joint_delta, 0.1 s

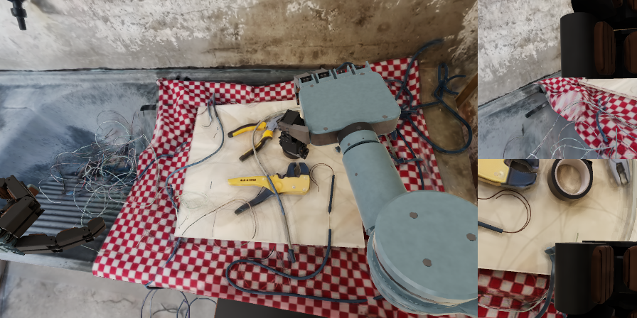R joints -11 106 -14 -61 1 63 95, 535 -33 199, -11 2 -99, -97 19 12, 97, tips -76 -57 119, -102 -166 116, -79 -181 111, -14 -81 61, 5 -92 53. L joints -93 -51 -126 80 -104 -131 -16, 362 428 205, 93 2 -35, 2 -100 -2, 147, tips -81 47 121, -118 210 87, -92 222 82, -12 82 61, 8 92 52. Camera 292 -9 604, 39 21 -90, 16 -97 -16

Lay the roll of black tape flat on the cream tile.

R523462490444509494508504r500500500l500500500 Lm500500500r500500500l500500500
